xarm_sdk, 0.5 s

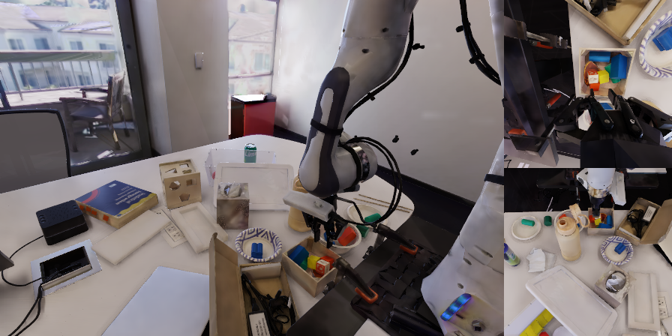R 322 -18 104, -17 -2 -98, 98 0 -17, 38. Camera 36 535 641, 66 -59 -46, -66 -75 4
arm.set_servo_cartesian([321.8, -18.3, 104.4, -169.9, 0.9, 90.2])
arm.set_gripper_position(373)

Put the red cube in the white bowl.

arm.set_servo_cartesian([316.7, -27.9, 89.3, -166.6, 2.7, 90.1])
arm.set_gripper_position(372)
